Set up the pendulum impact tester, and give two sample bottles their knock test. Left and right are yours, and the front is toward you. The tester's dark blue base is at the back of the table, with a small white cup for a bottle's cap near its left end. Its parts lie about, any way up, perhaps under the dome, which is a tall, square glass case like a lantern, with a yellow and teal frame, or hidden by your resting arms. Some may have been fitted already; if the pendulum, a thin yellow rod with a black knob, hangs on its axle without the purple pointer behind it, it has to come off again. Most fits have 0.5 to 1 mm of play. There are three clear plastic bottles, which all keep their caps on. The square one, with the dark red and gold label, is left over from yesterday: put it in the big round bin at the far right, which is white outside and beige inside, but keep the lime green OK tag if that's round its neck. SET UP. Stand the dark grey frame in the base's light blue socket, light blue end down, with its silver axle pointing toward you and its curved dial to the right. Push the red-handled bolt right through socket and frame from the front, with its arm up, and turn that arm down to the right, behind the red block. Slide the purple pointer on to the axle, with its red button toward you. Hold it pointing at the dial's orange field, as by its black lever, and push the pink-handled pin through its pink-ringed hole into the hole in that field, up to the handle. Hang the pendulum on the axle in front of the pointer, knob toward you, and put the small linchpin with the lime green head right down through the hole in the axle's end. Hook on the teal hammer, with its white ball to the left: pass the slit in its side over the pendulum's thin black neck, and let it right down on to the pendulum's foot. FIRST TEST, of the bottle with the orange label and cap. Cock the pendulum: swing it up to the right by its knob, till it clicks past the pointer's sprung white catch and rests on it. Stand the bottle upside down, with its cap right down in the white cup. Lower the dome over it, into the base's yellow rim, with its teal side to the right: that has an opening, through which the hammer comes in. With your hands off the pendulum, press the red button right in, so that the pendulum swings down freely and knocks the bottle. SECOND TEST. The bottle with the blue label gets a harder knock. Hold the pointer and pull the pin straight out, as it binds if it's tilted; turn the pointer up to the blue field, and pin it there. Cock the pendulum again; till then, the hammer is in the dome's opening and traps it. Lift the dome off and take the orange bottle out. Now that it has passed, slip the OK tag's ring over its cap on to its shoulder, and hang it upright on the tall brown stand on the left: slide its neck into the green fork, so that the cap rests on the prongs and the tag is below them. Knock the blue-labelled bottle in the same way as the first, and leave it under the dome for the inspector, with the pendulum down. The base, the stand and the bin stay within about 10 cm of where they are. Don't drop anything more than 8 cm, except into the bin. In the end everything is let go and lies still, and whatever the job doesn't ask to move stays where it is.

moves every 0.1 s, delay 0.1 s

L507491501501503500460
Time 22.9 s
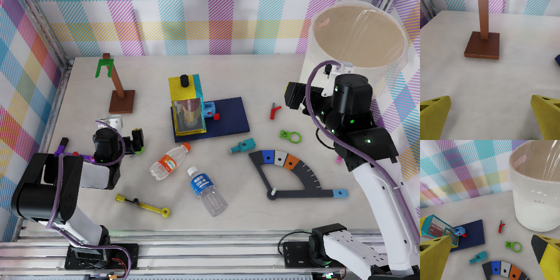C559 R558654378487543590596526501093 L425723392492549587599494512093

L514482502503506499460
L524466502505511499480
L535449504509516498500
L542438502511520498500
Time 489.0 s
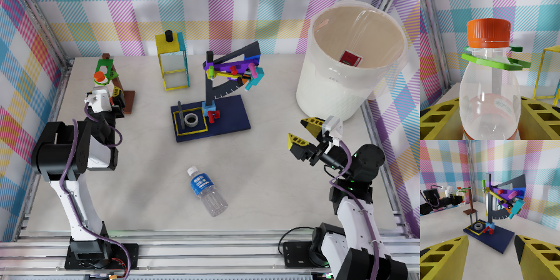C559 R552676363426494567567502574054 L415696417488493599599497512050

L499497499
L499495499
L499496499
hold
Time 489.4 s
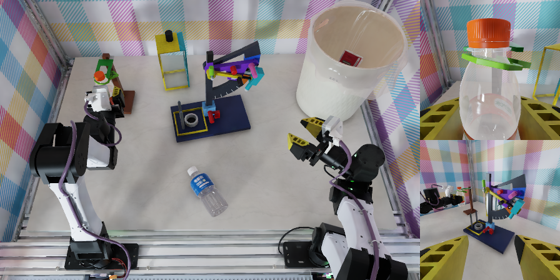C559 R552676363426494567567502574054 L415696417488495599599497512050

hold
hold
hold
hold
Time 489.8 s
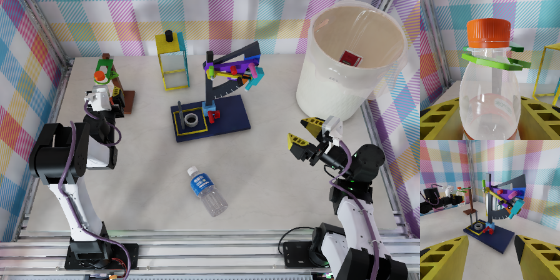C559 R552676363426494567567502574054 L415696417488495599599497512050

L502499501
L503498503
L502498505
L502497508
L502498511
L502500513
L502502514
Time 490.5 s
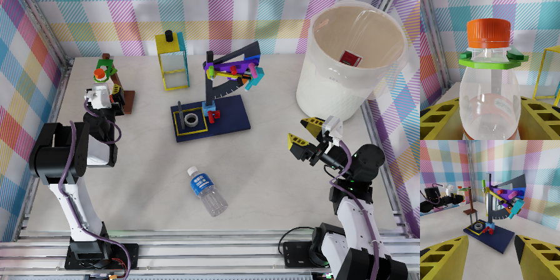C559 R552676363426494567567502574054 L416695419488495599599497512050

L501502514
L501504513
L501505513
L501506514
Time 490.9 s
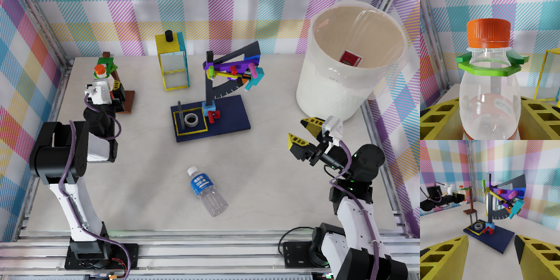C559 R552676363426494567567502574054 L416694422488495599599497512050

L501507514
L501507511
L501507508
L501506506
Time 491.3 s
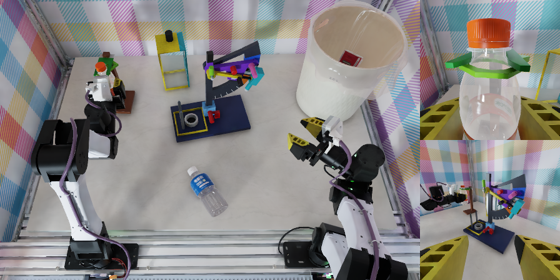C559 R552676363426494567567502574054 L416694424488496599599497512050

L501505505
L501503504
L500503501
L500502499
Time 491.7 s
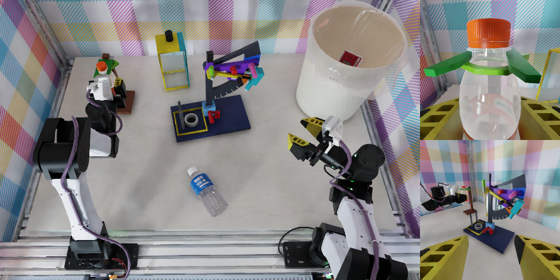C559 R552676363426494567567502574054 L416695426488495599599497511050

L500502499
L500502499
L500502499
L500502499
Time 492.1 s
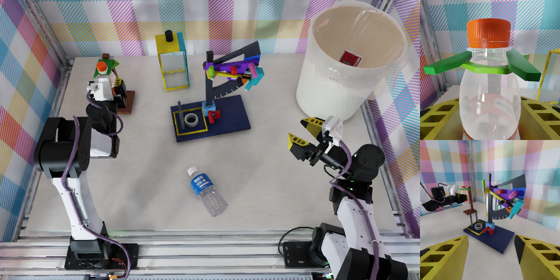C559 R552676363426494567567502574054 L416695426488494599599496512050

L500502499
L500502499
L500502499
L500502499
L500504500501500501500
L500506500
L500508501502500501500
L500507501
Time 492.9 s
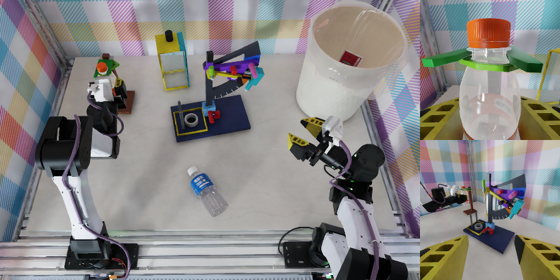C559 R552676363426494567567502574054 L416696426488493599599496512050

L500503501
hold
hold
hold
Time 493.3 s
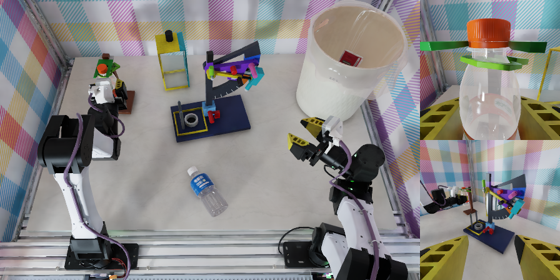C559 R552676363426494567567502574054 L416697426488492599599496512050

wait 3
L500501501500500501540
L500501501500500501540
L500501501500500501522
hold
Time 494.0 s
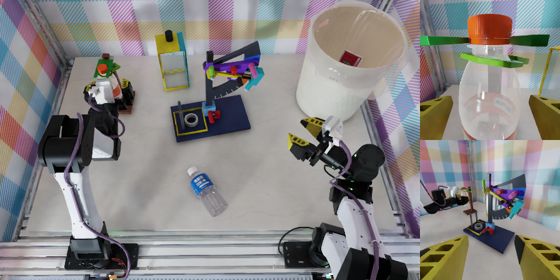C559 R552676363426494567567502574054 L416698426488492599599496512089

L500498501
hold
hold
hold
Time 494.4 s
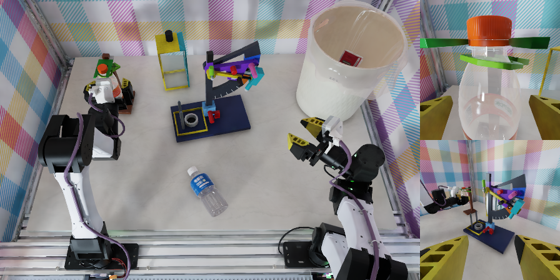C559 R552676363426494567567502574054 L416697426488492599599496512089

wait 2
L502501492
L503502484
L504504472498500499500
L505506462496500499500
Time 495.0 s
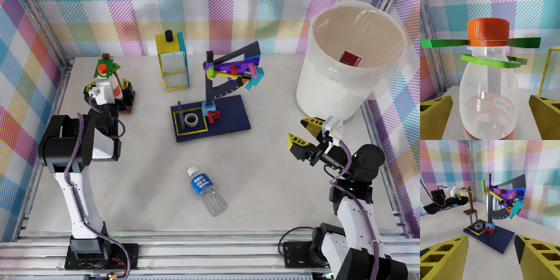C559 R552676363426494567567502574054 L416700423488493599599497512089

L505498455497500499500
L505486453499499499500
L503481463
L512486469499501495500
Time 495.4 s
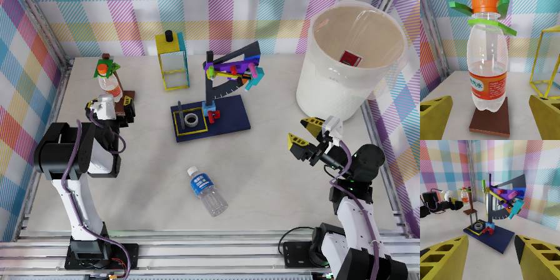C559 R552676363426494567567502574054 L418703410489501599599498511089

L519494473494503491500
L530500478488505486500
L536507485484506482500
L537517487479506480500
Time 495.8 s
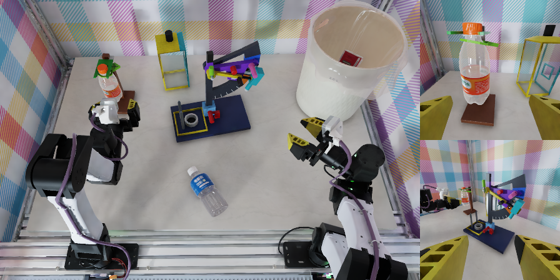C559 R552676363426494567567502574054 L428697405496503600599490505089

L537525485475505480500
L535523481473503481500
L535517477474502481500
L521515481480500486500
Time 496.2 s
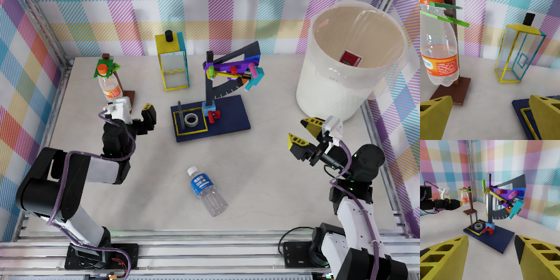C559 R552676363426494567567502574054 L443701401507523597596474499089

L517516475479499487500
L517518469476498488500
L516511471480498490500
L517505468481498490500
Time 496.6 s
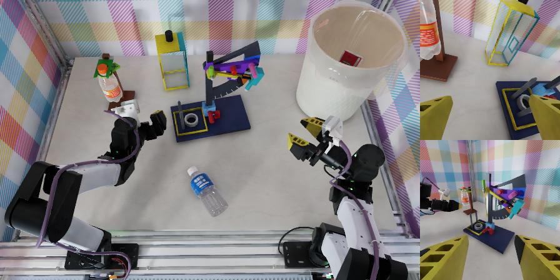C559 R552676363426494567567502574054 L451703394513538592593464501089

L515509464479496490500
L512511465480496492500
L512510461479496492500
L510511458477494493500
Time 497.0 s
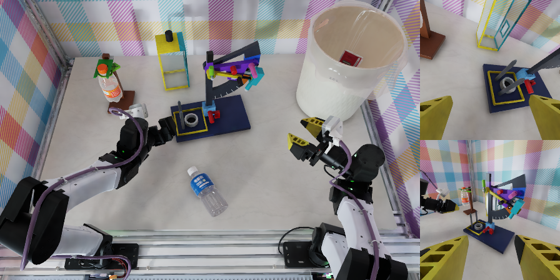C559 R552676363426494567567502574054 L459704386518550585590457506089

L508509461479494494500
L508508459478493496500
L506510456476492497500
L504509459478492498500
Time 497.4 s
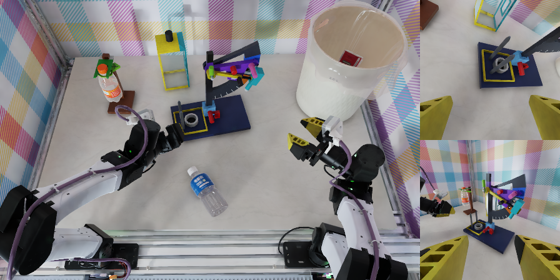C559 R552676363426494567567502574054 L467705376521564574587454514089

L504508456478491500500
L504508454477489502500
L502508458480489503500
L502511460479488506500
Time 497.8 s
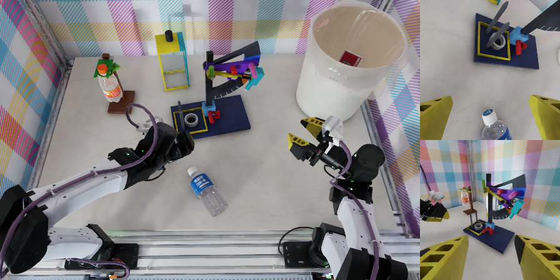C559 R552676363426494567567502574054 L475704366523574563585453523089

L502518459478486510500
L502518460479487512500
L504517461481486513500
L502516462484485515500
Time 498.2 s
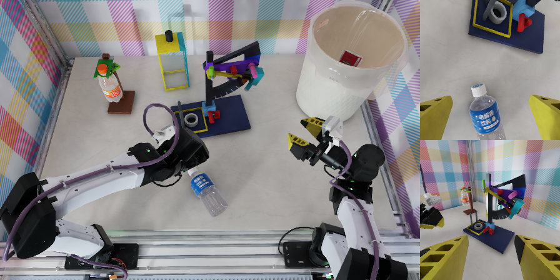C559 R552676363426494567567502574054 L484707356517584551586462535089

L504516462485484517500
L503518462488485519500
L501518465491484520500
L498519466493485521500
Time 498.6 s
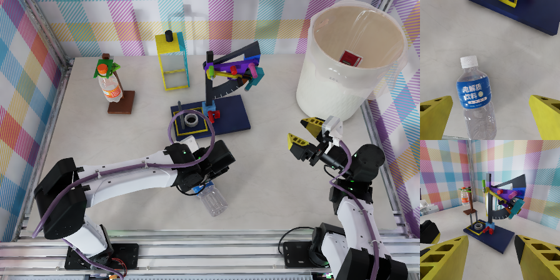C559 R552676363426494567567502574054 L497711347506591542586474545089

L487512476496487518500
L484510477498488518500
L482508478500489518500
L486509477500490518500
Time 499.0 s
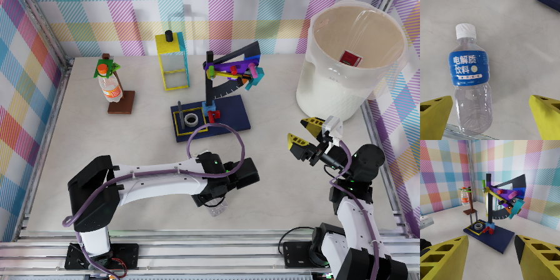C559 R552676363426494567567502574054 L504716340496592539584481552089

L484510477500492518500
L477506484501492518500
L475503488502492517500
L474501490502493516500
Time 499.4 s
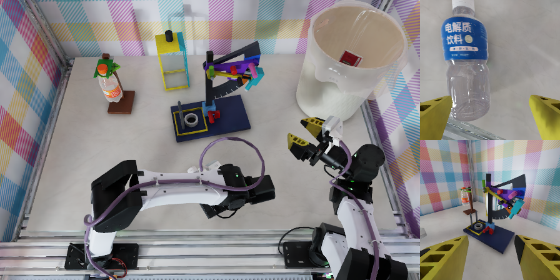C559 R552676363426494567567502574054 L509720334491592538582486555089

L474501490502495516500
L474501491502495516500
L474502491501496516500
L475503491501496516500
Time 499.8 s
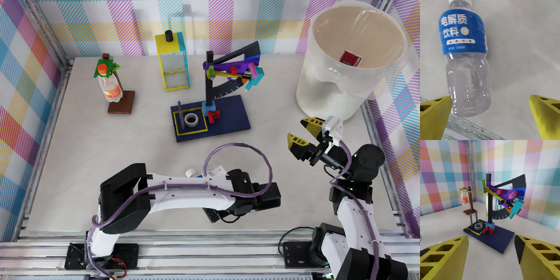C559 R552676363426494567567502574054 L510720332487591540582487556089

L475503490501496515500
L475502492501496514500
L474501494501496513500
L473498497501496513500
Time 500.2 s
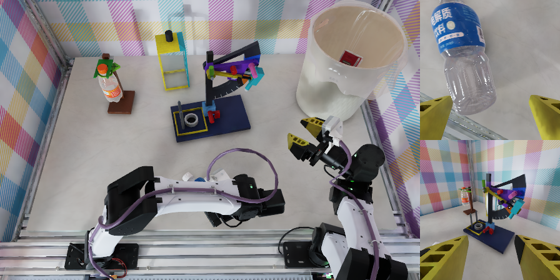C559 R552676363426494567567502574054 L510722330485590540582489557089

L473496498501497513500
L472496498501497513500
L471497498500497513500
L472497498500498513500
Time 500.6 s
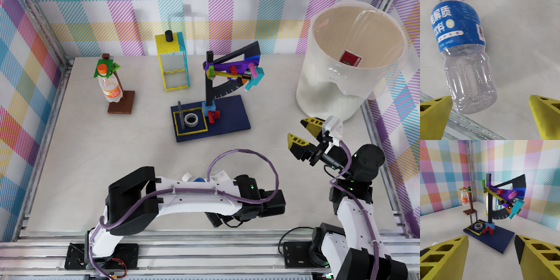C559 R552676363426494567567502574054 L510722330484590540581489558089

L474498498500499512500
L478498498500500511500
L482498498499500509500
L485499498499500507500
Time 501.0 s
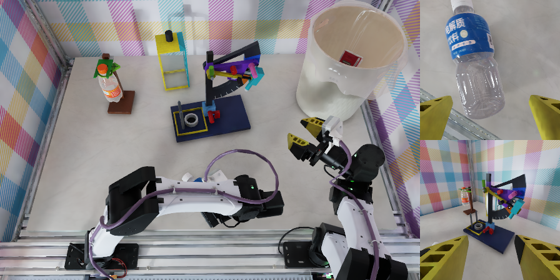C559 R552676363426494567567502574054 L506721330477589541580493559089

L490500498499500505500
L494500499499500503500
L497501499
hold
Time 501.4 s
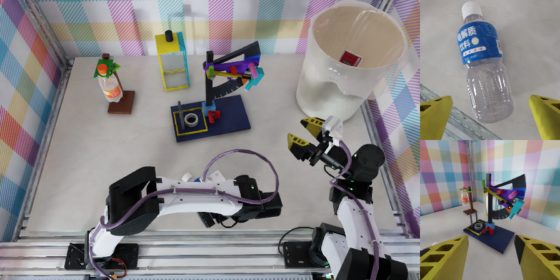C559 R552676363426494567567502574054 L503721330474588540581497559089

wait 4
L499509501500500500500
L498517502501500500500
L497523504
L501523507502499498500
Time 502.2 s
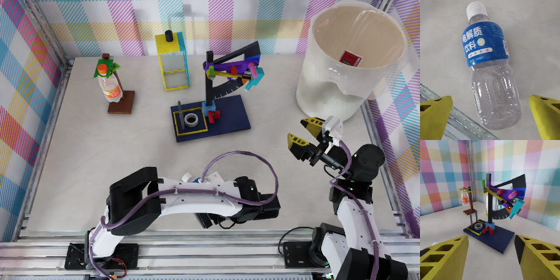C559 R552676363426494567567502574054 L500724329469587539581502559089

L506516508503499496500
L508513509503500494500
L507511510503500494500
L506511510502500495500
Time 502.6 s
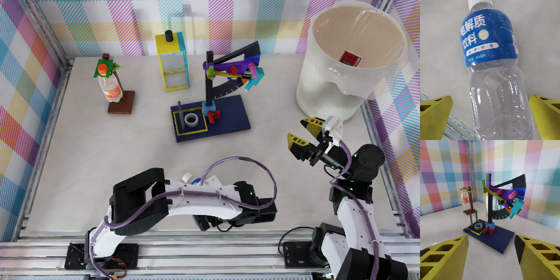C559 R552676363426494567567502574054 L499729329469586540581502559089

L508507510502500495500
L507507511502500495500
L505509511502500496500
L503510512501500496500
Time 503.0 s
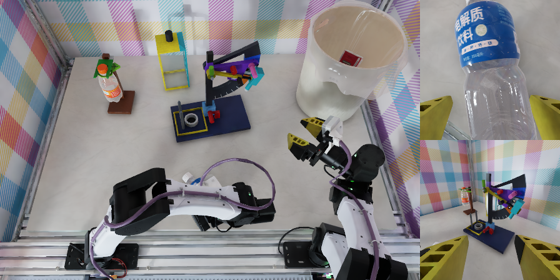C559 R552676363426494567567502574054 L499731330470586540581500559089

L504509512501500496500
L505507511501501496500
L507504509501501496500
L507503508501501497500
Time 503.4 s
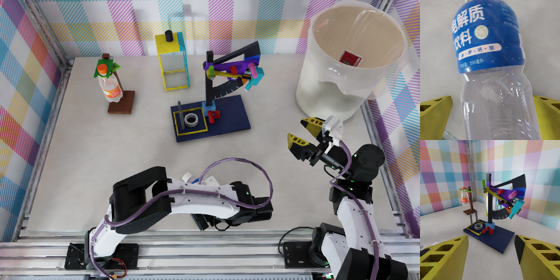C559 R552676363426494567567502574054 L499733331470587540580500560089

L506503508501501497500
L506503508501501497500
L506501507501501497500
L504501504
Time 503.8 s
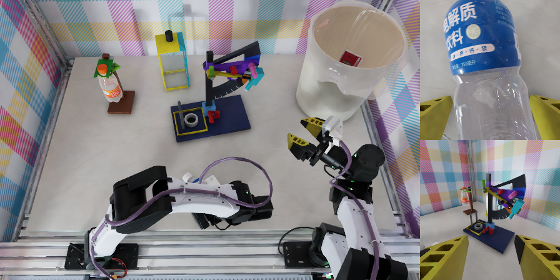C559 R552676363426494567567502574054 L500733333472587541580498559089

L502500502
hold
hold
hold
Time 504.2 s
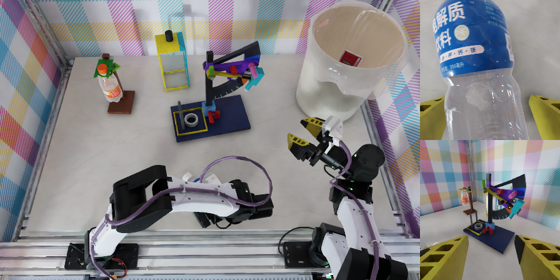C559 R552676363426494567567502574054 L501733333473587541581497559089

hold
L499500500500499500494
L499500500500499500494
L499499499500499500488
L500500499500499500488
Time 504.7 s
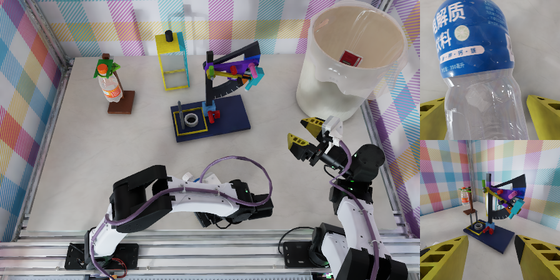C559 R552676363426494567567502574054 L501733333473587541581497559079

L500499499500499500488
L500499499500500500488
L500499499500500500488
L500500499500500500488
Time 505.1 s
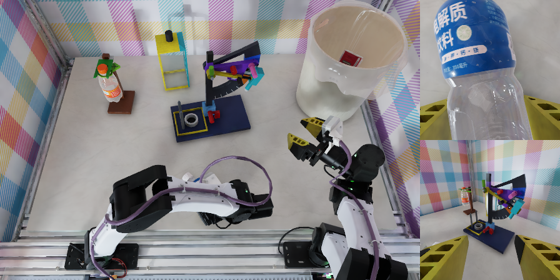C559 R552676363426494567567502574054 L501733333473587541581497559064

L500500499500500500488
L500500499500500500488
L500500499500500500494
L500500499500500500494
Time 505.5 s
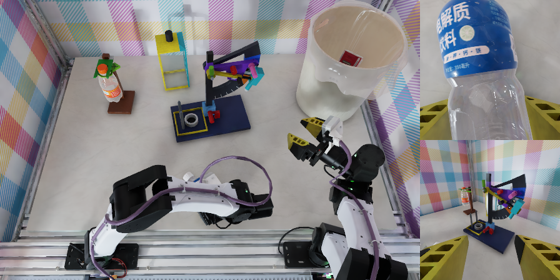C559 R552676363426494567567502574054 L501733333473587541581497559063

L500500499500500500494
L499500499500500500504
L500500499
L500500500
L499489500
L499478500
L499466501499499499500
L500455502499498498500
